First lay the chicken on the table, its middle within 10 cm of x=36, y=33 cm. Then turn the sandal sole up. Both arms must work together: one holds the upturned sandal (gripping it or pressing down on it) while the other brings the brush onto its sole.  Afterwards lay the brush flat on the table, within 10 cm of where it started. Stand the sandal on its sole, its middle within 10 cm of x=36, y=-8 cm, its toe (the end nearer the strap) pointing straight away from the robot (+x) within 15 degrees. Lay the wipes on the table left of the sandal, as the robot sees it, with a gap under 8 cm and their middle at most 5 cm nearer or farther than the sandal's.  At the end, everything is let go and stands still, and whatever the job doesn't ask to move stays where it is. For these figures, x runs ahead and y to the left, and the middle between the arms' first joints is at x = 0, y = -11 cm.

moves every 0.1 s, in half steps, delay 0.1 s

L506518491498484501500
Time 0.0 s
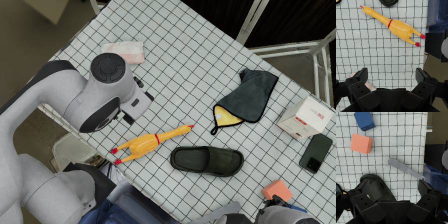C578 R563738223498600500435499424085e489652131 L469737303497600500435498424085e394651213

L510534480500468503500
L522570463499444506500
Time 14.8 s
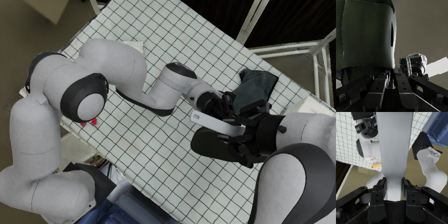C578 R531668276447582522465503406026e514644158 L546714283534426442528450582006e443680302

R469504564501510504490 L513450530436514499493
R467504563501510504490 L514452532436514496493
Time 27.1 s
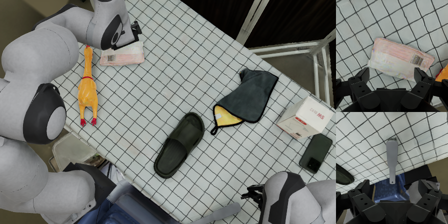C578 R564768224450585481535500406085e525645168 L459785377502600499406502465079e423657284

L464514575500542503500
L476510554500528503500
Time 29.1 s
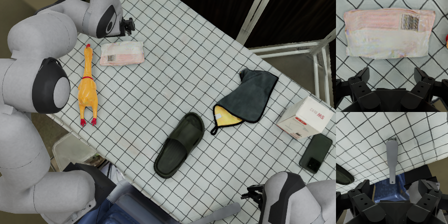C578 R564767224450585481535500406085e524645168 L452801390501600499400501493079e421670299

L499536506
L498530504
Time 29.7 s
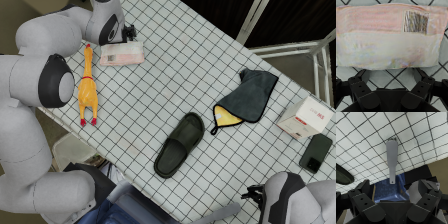C578 R564767224450585481535500406085e524645168 L452809387501600499400501493079e421673302

L499500443501488502500
L500502434501486502500
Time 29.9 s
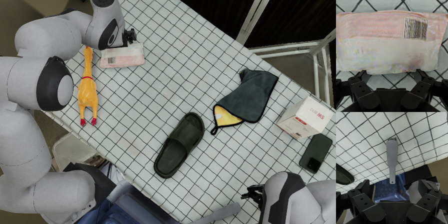C578 R564767224450585481535500406085e524645168 L452809382500600499401500490079e422670300

L504500429501484502500
L504498429503484500500
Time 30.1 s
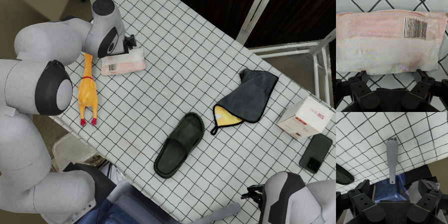C578 R564767224450585481535500406085e524645168 L452809375500600499401500484079e422667297

L505498431503484500500
L507500430500482500500
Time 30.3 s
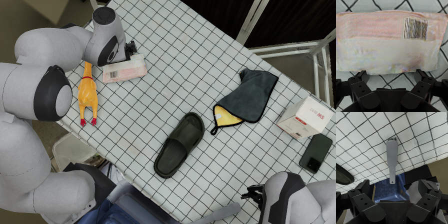C578 R564767224450585481535500406085e524645168 L453809368500600499402500478079e423664293

L511500431500484500500
L513498435503484500500
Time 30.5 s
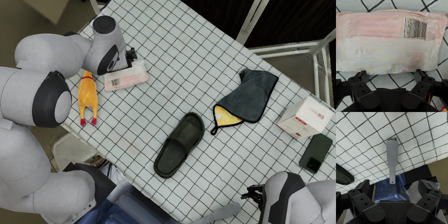C578 R564767224450585481535500406085e524645168 L454809361500600499404500472079e424662290

L513498432503482500500
L516498432501484502500
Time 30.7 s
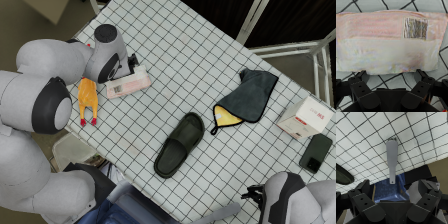C578 R564767224450585481535500406085e524645168 L455809354500600499406500466079e425659287

L520498434500484500500
L521498436502484499500
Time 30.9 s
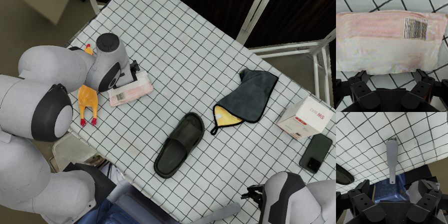C578 R564767224450585481535500406085e524645168 L457809346500600499408499461079e427657283

L523500435502484499500
L525500433501482502500
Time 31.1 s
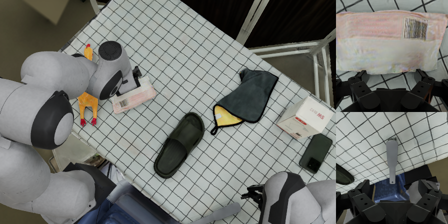C578 R564767224450585481535500406085e524645168 L459809340500600499411500455079e428656280

L528498438501482502500
L529498440503484500500
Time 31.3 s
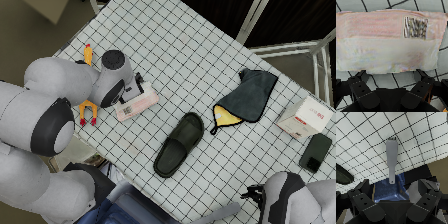C578 R564767224450585481535500406085e524645168 L462809332500600499414499449079e429654277

L529498440502484499500
L531500438500484500500
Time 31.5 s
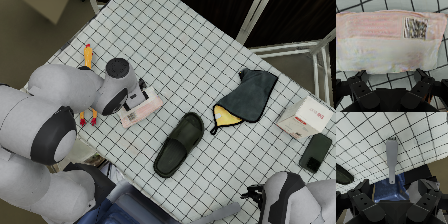C578 R564767224450585481535500406085e524645168 L465809326500600499417500444079e431653274

L536498442500484500500
L539498442503484500500
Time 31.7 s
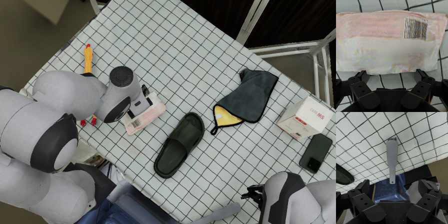C578 R564767224450585481535500406085e524645168 L468809320500600499420499440079e432652272

L530500454502486499500
L520500464502490499500
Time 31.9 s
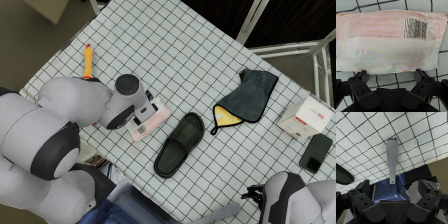C578 R564767224450585481535500406085e524645168 L473809314500600499424499435079e434652270

L504484492
L498468504
